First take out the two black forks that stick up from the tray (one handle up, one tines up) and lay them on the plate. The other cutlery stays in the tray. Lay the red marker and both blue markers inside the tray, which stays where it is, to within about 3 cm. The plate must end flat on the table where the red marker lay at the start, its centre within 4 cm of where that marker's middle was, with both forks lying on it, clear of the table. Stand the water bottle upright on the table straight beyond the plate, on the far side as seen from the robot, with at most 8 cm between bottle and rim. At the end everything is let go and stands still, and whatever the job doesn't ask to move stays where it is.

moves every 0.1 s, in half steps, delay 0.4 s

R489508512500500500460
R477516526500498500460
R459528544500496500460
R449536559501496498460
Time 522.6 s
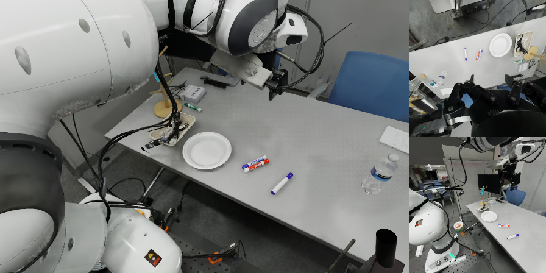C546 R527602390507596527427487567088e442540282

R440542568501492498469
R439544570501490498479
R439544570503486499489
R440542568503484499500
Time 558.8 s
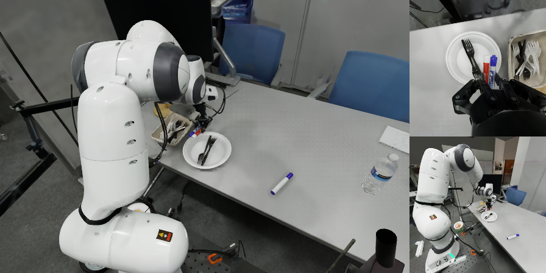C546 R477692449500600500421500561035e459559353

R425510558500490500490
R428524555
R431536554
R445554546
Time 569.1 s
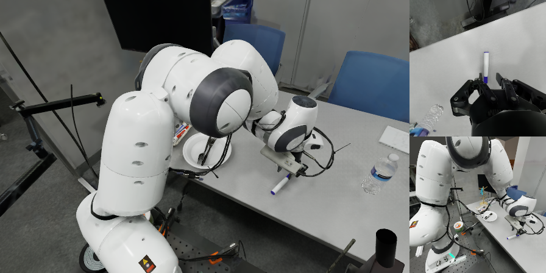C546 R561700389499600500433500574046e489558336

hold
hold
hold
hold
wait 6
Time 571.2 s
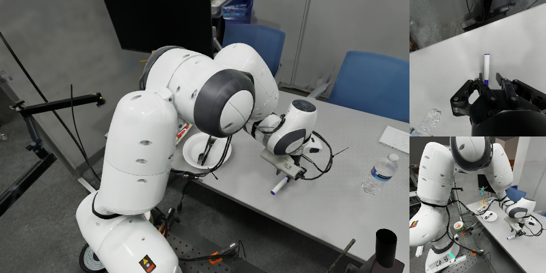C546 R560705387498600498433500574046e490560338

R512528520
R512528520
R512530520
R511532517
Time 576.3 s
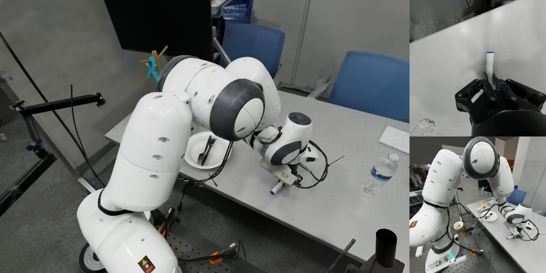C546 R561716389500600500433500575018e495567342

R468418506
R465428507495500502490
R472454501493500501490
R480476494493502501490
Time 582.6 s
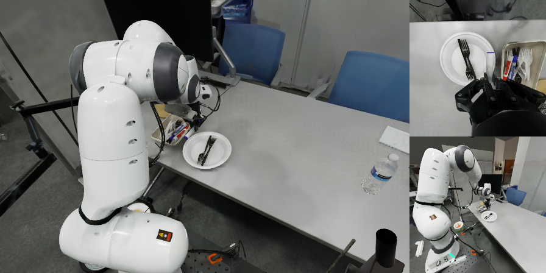C546 R471692451499600501414499552018e458559353

R423506557
R423516557
R426526556
R437546548
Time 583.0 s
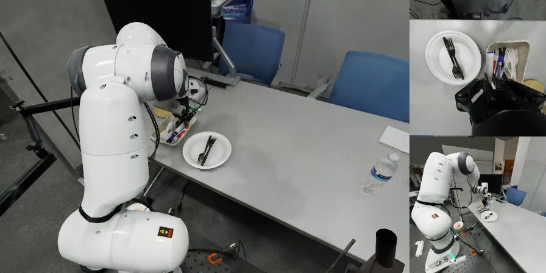C546 R459691459499600501413499550018e455563357

R450556539
R466556530
R480552521
R489544517
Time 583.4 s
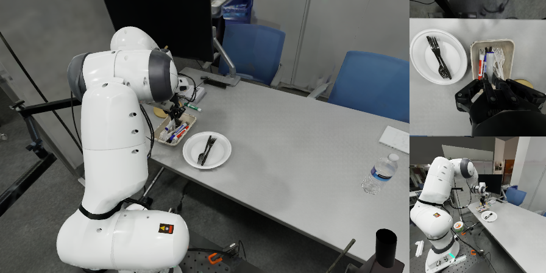C546 R447693467499600501413499550018e451568362

R491536513
R492528511
R493522510
R493520510
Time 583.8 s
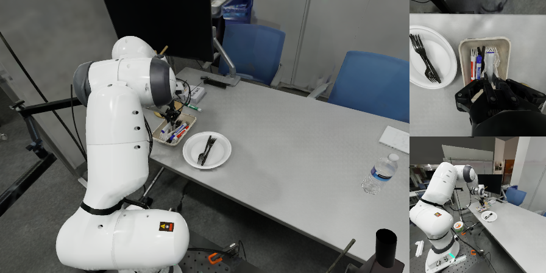C546 R442701470500600500413500550018e449575367

R494520508
R494520508
R495520506
R495514506
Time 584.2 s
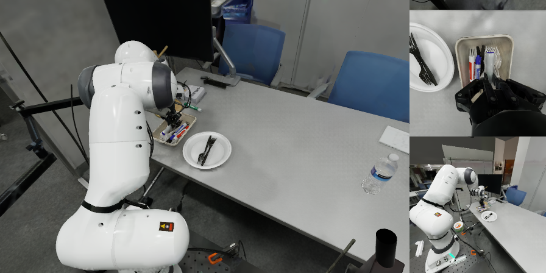C546 R442705471500600499413500550018e449578369

R495510506
R495504506
R495502506
R495502506
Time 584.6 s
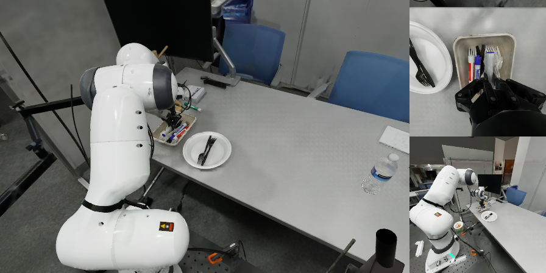C546 R442708471499600499413500550018e449580370

R494502503
R495502502
R497502501
hold
hold
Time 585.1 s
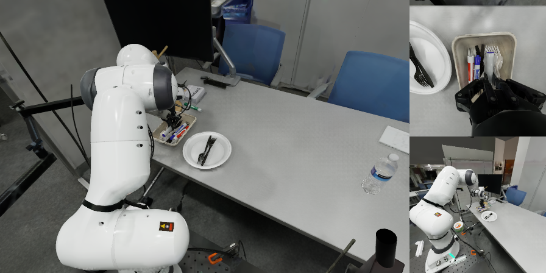C546 R441708471500600499414500550018e449580370

hold
hold
R503500499500498500514
R503500499500498500512
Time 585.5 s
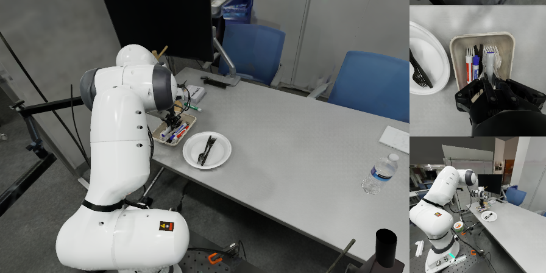C546 R441709472500600500414500551018e448581370

R503500499500498500512
hold
hold
hold
hold
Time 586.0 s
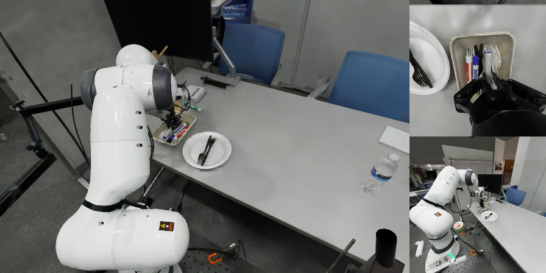C546 R441709472500600500414500550028e448581370

hold
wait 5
R499482497
R499462497
R508438489
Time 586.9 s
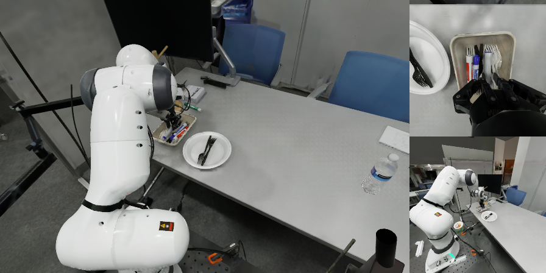C546 R441709472500600500414500550030e448581370

R516414481
R536414460497498501500
R552420439496496500500
R563442422493496501500
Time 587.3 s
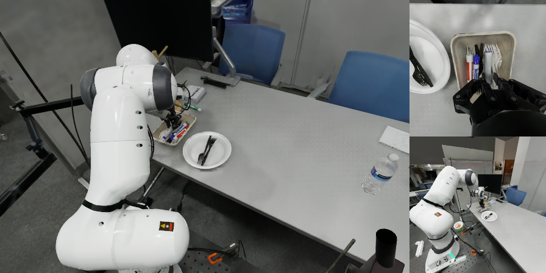C546 R441708472500600500413500550030e449580370

R568462413493494501500
R567478411495494502500
R565488414496494503500
R563494418499494502500
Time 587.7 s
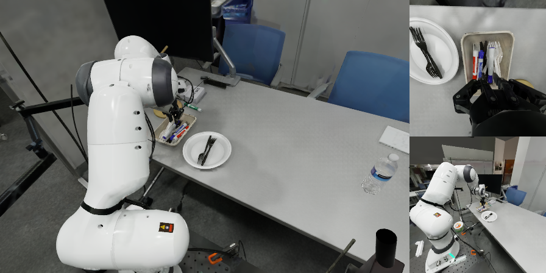C546 R447698471500600502413499549030e451574366

R561494421499494502500
R560492423501494503500
R562490424501494503500
R564490425501494503500
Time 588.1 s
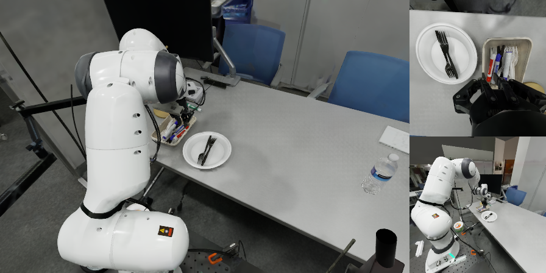C546 R459697461501600499411501546030e455567361

R563488427501494503500
R561488430
R553488437
R540486449
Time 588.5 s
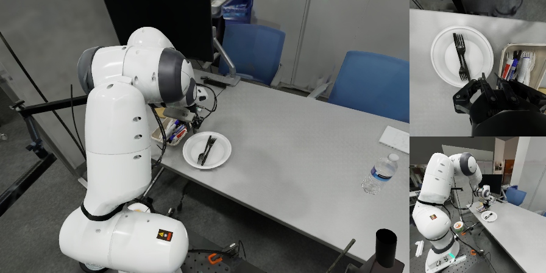C546 R470699451501600499409501542030e459563357

R529486457
R521484464
R516484470
R514484473
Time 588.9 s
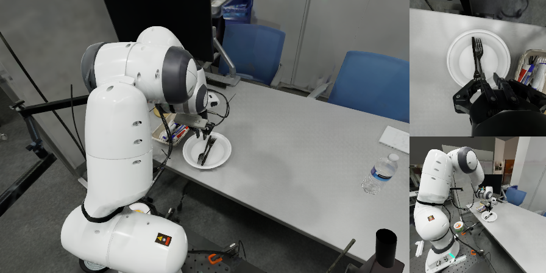C546 R481700443501600499408501540030e463560353

R510484480
R507484481
R507484483
R508484484
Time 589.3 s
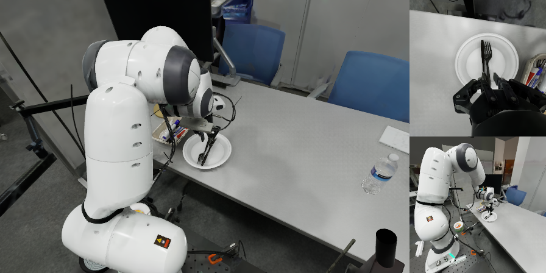C546 R486701438501600498408501539030e465559351

R508484484
R505484487
R500482491
R497482494
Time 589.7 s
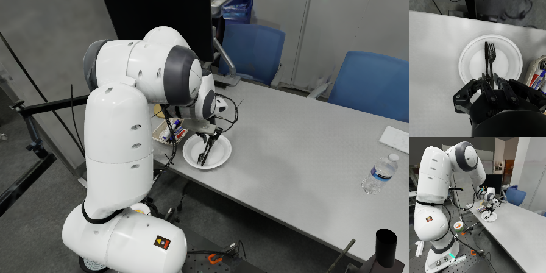C546 R488701436501600498408501539030e466558350

R494482495
R494482495
R494482495
R495484497
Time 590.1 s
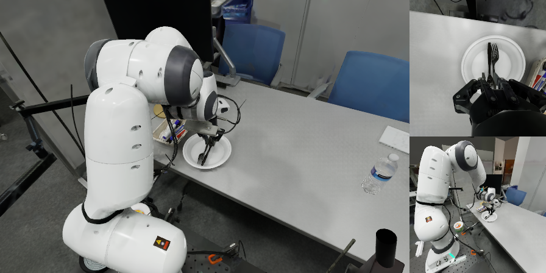C546 R490701434501600498408501539030e466558350

R497488496
R497494496
hold
hold
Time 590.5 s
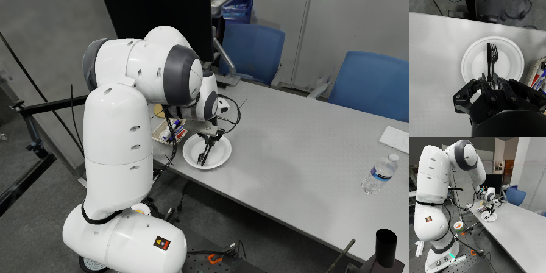C546 R489700434500600499408500540030e466557349

hold
R501502503
R501502503
R501502503
